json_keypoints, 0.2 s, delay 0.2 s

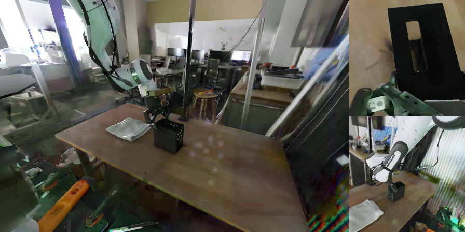R 571 -42 66, -15 -51 -85, -98 21 5, 87. Camera 61 -374 435, 79 42 -45, 48 -88 3
{"arm": {"points": [588.9, 19.2, 167.6, 623.8, -53.0, 63.4, 518.7, -30.7, 68.3]}}

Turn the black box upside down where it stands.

{"arm": {"points": [600.7, 47.6, 151.6, 634.6, -46.9, 66.6, 529.3, -23.9, 67.3]}}
